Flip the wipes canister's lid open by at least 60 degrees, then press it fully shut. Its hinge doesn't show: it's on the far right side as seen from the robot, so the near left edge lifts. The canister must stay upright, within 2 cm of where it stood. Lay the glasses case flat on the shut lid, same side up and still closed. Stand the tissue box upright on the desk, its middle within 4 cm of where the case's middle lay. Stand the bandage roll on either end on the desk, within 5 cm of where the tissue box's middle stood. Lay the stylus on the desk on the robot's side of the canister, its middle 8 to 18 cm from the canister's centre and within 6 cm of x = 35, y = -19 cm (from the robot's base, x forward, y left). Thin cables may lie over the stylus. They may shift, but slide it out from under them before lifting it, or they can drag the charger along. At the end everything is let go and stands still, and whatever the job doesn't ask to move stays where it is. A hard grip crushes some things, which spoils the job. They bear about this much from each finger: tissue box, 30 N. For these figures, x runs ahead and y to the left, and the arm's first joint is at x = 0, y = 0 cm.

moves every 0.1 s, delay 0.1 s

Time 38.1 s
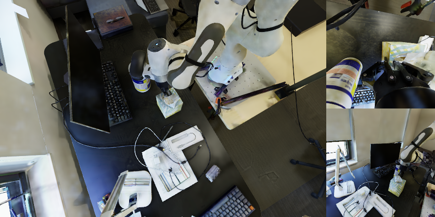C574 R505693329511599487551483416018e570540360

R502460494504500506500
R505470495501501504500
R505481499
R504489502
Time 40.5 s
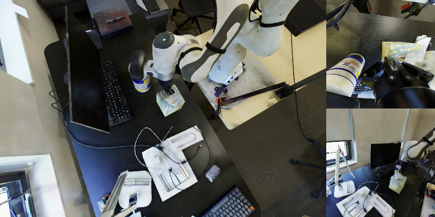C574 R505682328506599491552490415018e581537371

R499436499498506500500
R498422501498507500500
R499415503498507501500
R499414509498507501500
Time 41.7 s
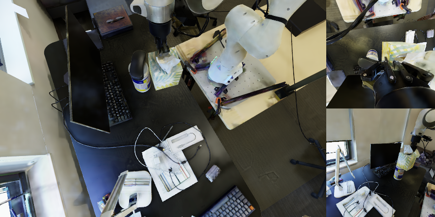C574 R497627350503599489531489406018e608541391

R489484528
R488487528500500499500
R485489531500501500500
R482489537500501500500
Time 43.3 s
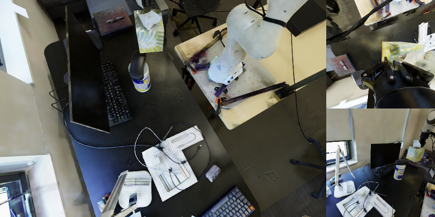C574 R481622392502599490517489402018e598539388

R477501526
R475503527499501500500
R472504528499501501500
R469506533499501501500
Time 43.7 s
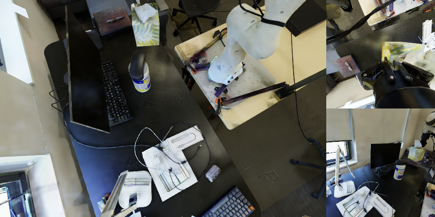C574 R478623401503599489514489402018e592538387

R472504526
R469507528499501502500
R467509529499502502500
R464511535500502502500
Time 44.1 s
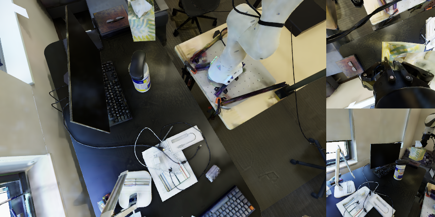C574 R472626411503599488510488401018e583538383

R469509528
R467511530501501502500
R465513530500501502500
R463516535500502502500
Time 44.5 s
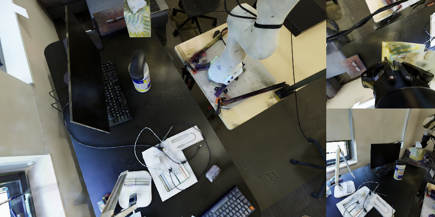C574 R466629420503599488506488401018e572539379

R468513529
R468517530501501501500
R467519530501501501500
R465522533500502502500
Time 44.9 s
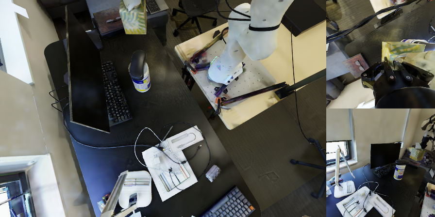C574 R460634429502599488503488401018e560543376

R471518526
R471522525500501501500
R470526524500501501500
R468530526500501502500
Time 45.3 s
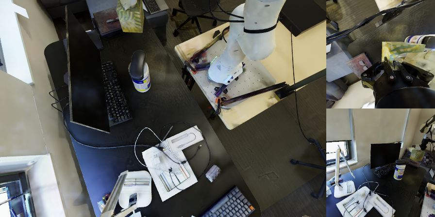C574 R456640437502599489499489401018e550548375

R473524520
R473529520499501502500
R472532520499501503500
R471537522499502503500
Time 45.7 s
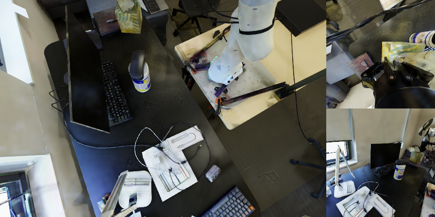C574 R452649443503599488495489401018e541555377

R474530518500501503500
R475534516500501503500
R475537514500501504500
R475542514500502504500
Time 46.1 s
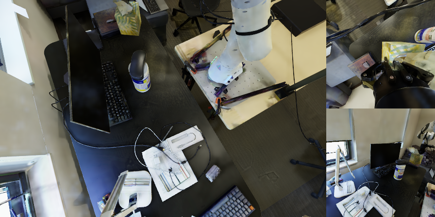C574 R448659448503599489492489401018e534561379

R478534511499501504500
R480537510499501504500
R480539508499502504500
R480544508499502504500
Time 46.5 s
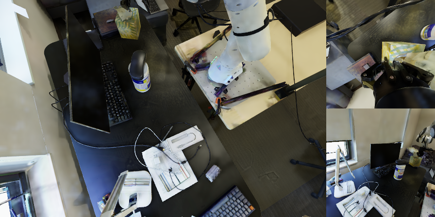C574 R446670451503599489489489401018e529567381

R482535506500502504500
R483536505500502504500
R483534503500502504500
R484532502499502505500
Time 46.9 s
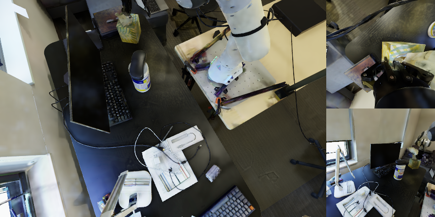C574 R446680452503599489486490401018e526571382

R485526502499502505500
R486523502499501504500
R486519502499500504500
R485517501499500505500
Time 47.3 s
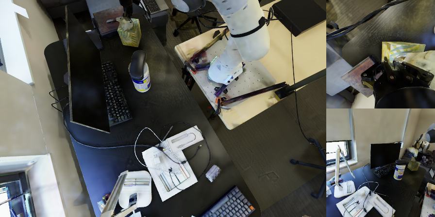C574 R446688453503599489485490402018e523575383

R485515501499500505500
R486513501499500505500
R486512501499499505500
R486511501499499505500
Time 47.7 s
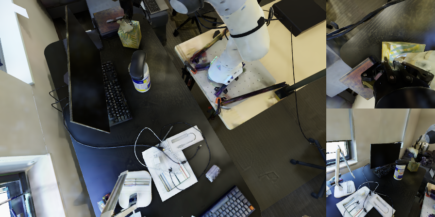C574 R445692453502599489484490402018e522577383

R486512501499499505500
R486512501499499504500
R487509501499499504500
R487507501499499505500
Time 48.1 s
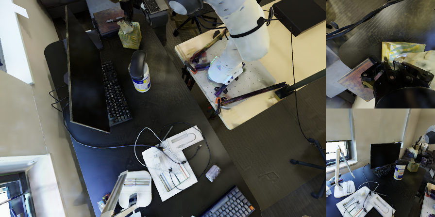C574 R445694453503599489484490402018e522577384

R487505500499499505500
R487504500499499505500
R487504500499499505500
R487504500499499505500
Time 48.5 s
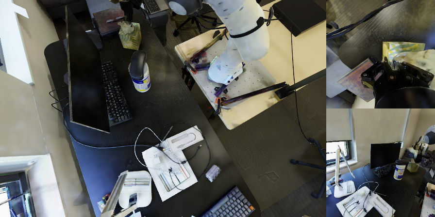C574 R445694453502599489484490402018e521578384

R490504500499500503500
R493503500
R496503500
R498503500
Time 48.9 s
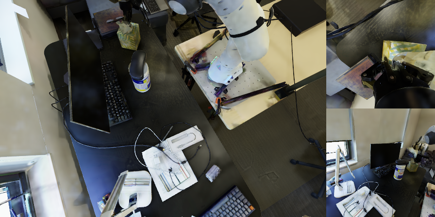C574 R442694453499599488485488402018e521578385

R499503499
R500503499
R500503499
R501503499
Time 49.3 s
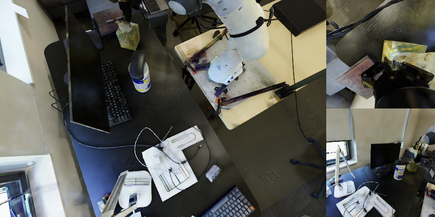C574 R442694453499599488485488402018e521579385

R501502499
R501502499
R501502499
R501502499
R501502499
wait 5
R501501499500500500512
R501501499500500500512
R501500500500500500509
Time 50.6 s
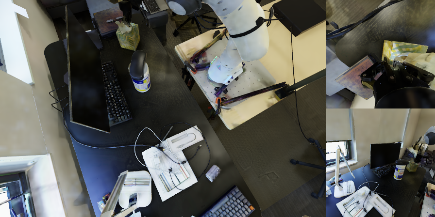C574 R442696452499599488485488402030e521579385

R501497501
R500492503
R499489502
R500490502
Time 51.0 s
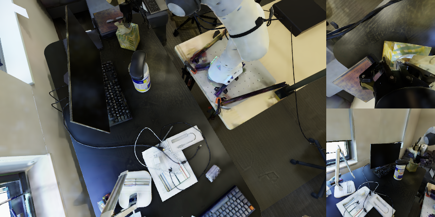C574 R442697452499599489485489402030e520580385

R501491501
R502493500
R503496499
R504492498
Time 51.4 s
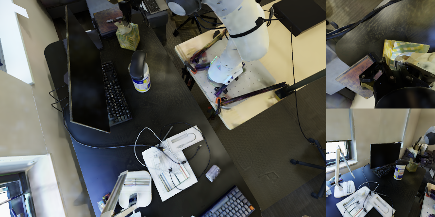C574 R441695453498599489485489402030e521579385

R504487497
R505474497
R505464497
R507449503
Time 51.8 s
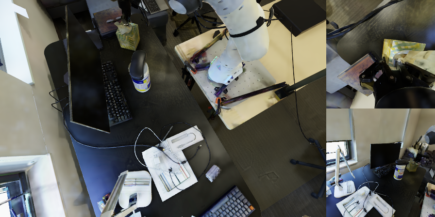C574 R440691454497599489485488402030e522577385

R508438509
R510433511500499496500
R511431512500498495500
R516435493500496494500
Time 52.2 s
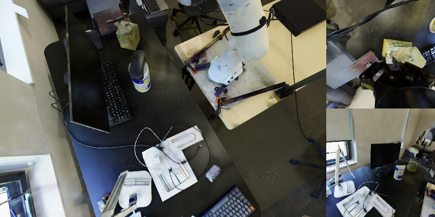C574 R442670457497599488487488402030e527569385

R519440475500495493500
R522455461500496493540
R523468453501496493540
R527479450501497493540
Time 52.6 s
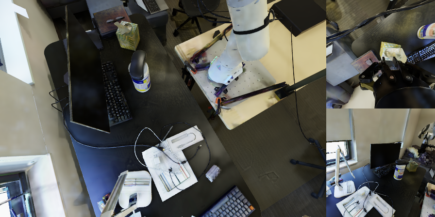C574 R446653451502599488492489401043e534562383

R525489461500498494534
R527493461500498494525
R529495461500498495515
R530495457501497495506
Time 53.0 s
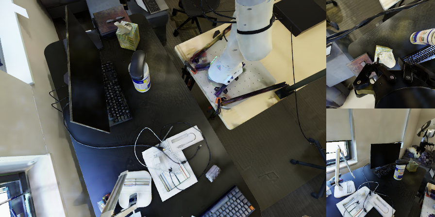C574 R451650441506599489495489401074e540555378

R525496463501498496500
R524496461501498497500
R524498461502498497500
R526499458502497497500
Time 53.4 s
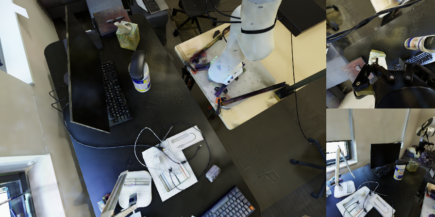C574 R457648430511599488498489401076e547550375

R521500465502498498500
R521500464502498498500
R523501463502498498500
R525501460502497498500
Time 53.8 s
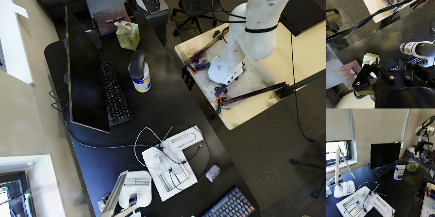C574 R463648419515598489501489401076e555545373

R520501466502498499500
R520500464502498499500
R521500462502497498500
R522500458503497498500
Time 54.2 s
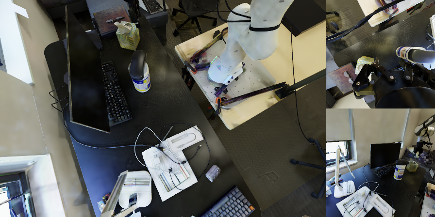C574 R470647407519598490504489401076e563542374

R518501465503497499500
R519500464502497499500
R521500463502497499500
R523500459503497498500
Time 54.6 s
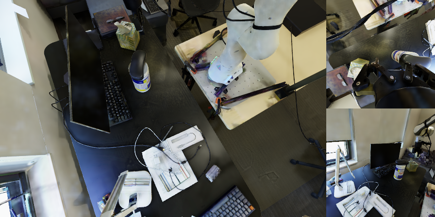C574 R475647396522597492508490401076e570540375

R519500466503498498500
R520500464503498498500
R522500463502497498500
R525500460503497497500
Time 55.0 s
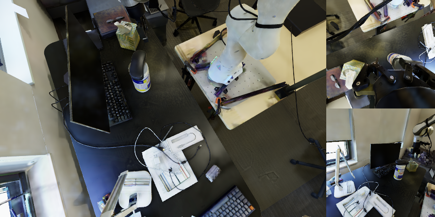C574 R480647387524597493510490401076e575538376

R522499467503497497500
R523499466503497497500
R524498465503497497500
R526498461503497496500
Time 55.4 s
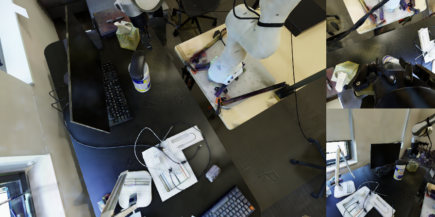C574 R486647374526596495514491401076e580538377

R522499469503498497500
R522499468503497496500
R524499467503497496500
R526499462504497496500
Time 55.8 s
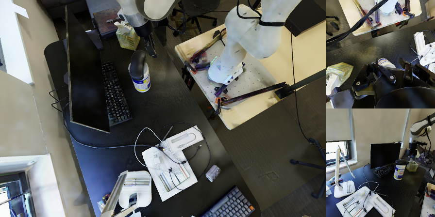C574 R492646364529596496518491402076e583537378

R522499469503498497500
R522499467503498497500
R523499466503497496500
R525499461503497496500
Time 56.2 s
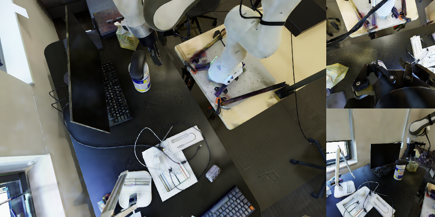C574 R496646355531595499521492402076e585537378

R521499466502498496500
R522499464502498496500
R523499463502498496500
R525499459502498496500
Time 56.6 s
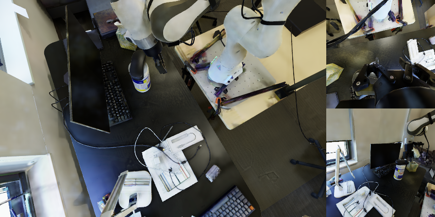C574 R503646343534594502525493403076e585537377

R522499466502499496500
R522499465503499496500
R523499464503498496500
R525499460503498496500
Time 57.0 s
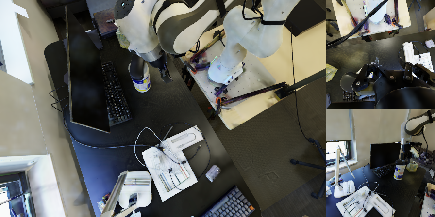C574 R508645333536593504528493404076e586537375

R520500467503498496500
R520500466503498496500
R520500464503498495500
R521500459504498495500
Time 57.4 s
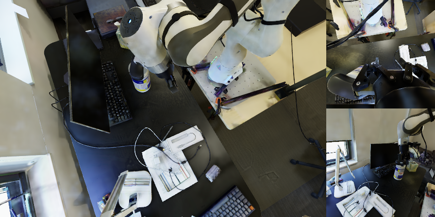C574 R515645322538592506532493405076e586537373

R516501465504498495500
R515501463504498495500
R515501461504498495500
R517500457505498495500
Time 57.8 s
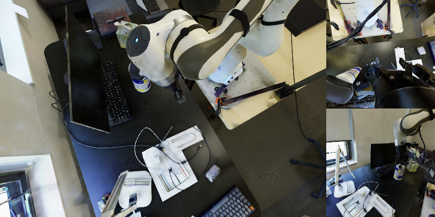C574 R521645311540591508535493406076e585537370

R514500464505498496500
R514500462505498496500
R515500460505498495500
R518500456505498495500
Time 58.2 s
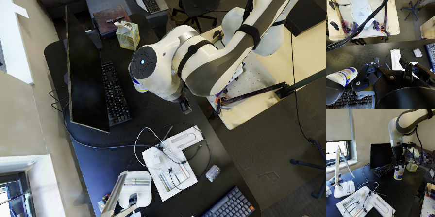C574 R526644302541590511538494408076e583537366

R514501463505498495500
R515502462505498496500
R515501460505498495500
R518501456505497495500
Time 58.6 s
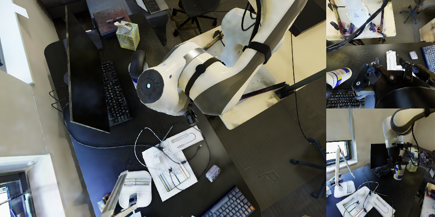C574 R532644290544589514541495409076e580538360

R514501463505498496500
R515502461505498496500
R516501459505498496500
R519501455505497495500
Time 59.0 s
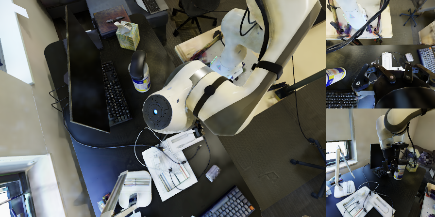C574 R538644280545588517544495410076e578540354

R515501462505498496500
R516502460505497496500
R516502459505497496500
R518502454506497495500
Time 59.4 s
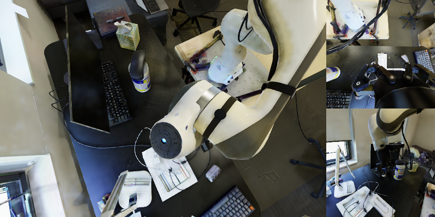C574 R543643271546586520547495412076e576542348

R515502461505498496500
R516504459506498496500
R517504458506498496500
R519504454506497496500
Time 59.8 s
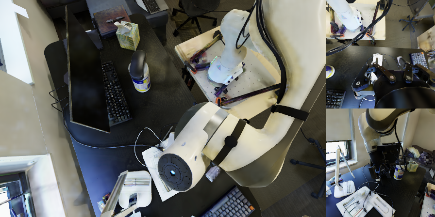C574 R549643259548584524551496414076e573545340

R515504461505498497500
R516508459505498497500
R517511458506498496500
R519512454506497496500
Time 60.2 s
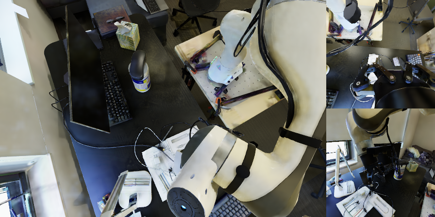C574 R554643248549583527553496416076e571550331

R515512461506497496500
R515518461506497497500
R515523461506497496500
R517527459506497496500
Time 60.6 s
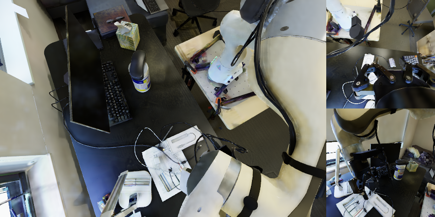C574 R559647238550581531557497418076e569557322

R514524465505498497500
R513530468505498497500
R512535470505498497500
R512540470506497497500
